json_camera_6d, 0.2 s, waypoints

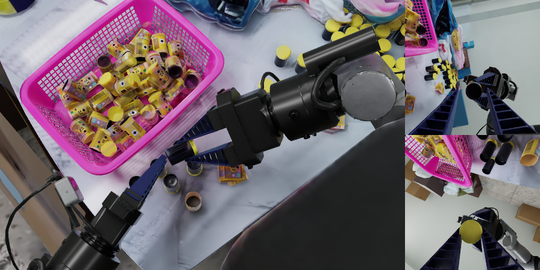R -24 22 717, -85 29 44, 41 90 18, 30. L -67 43 713, 54 -82 19, 8 -18 -98, 48. Camera 899, 0 -33 -94
{"right": {"position": [-0.024, 0.022, 0.717], "rotation": [0.342, -0.333, 0.878, 0.406, 0.896, 0.182], "gripper": 0.030}, "left": {"position": [-0.067, 0.043, 0.713], "rotation": [-0.837, -0.547, 0.030, 0.081, -0.179, -0.980], "gripper": 0.048}}

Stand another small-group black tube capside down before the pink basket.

{"right": {"position": [-0.024, 0.021, 0.717], "rotation": [0.342, -0.338, 0.877, 0.406, 0.895, 0.187], "gripper": 0.019}, "left": {"position": [-0.040, 0.031, 0.716], "rotation": [-0.834, -0.550, 0.037, 0.075, -0.181, -0.981], "gripper": 0.019}}
